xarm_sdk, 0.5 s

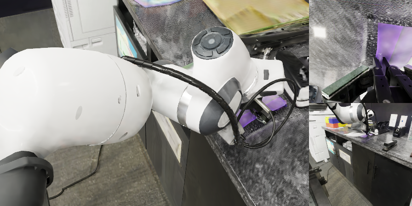R 849 292 43, 52 14 -84, -27 96 0, 9. Camera 438 -167 682, 21 65 -73, 95 -31 0
arm.set_servo_cartesian([849.1, 292.0, 42.9, -180.0, 32.4, -164.5])
arm.set_gripper_position(83)

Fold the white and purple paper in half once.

arm.set_servo_cartesian([851.7, 279.2, 155.7, -180.2, 32.1, -164.7])
arm.set_gripper_position(1)
